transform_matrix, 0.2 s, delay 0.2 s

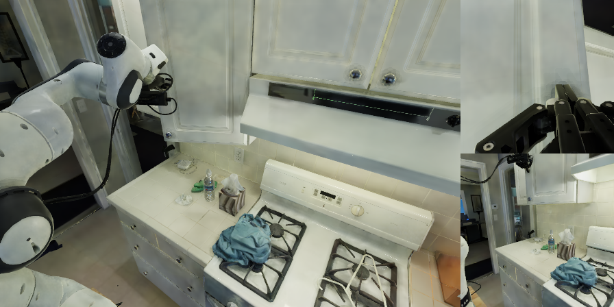R 603 188 701, 76 34 -55, -41 91 0, 0. Camera -42 -447 956, 75 39 -54, 46 -89 0
matrix: -0.503 -0.410 0.761 0.603 -0.225 0.912 0.343 0.188 -0.834 0.001 -0.551 0.701; gripper: 0.000

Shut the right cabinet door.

matrix: -0.440 -0.341 0.831 0.689 -0.164 0.940 0.299 0.212 -0.883 -0.005 -0.470 0.710
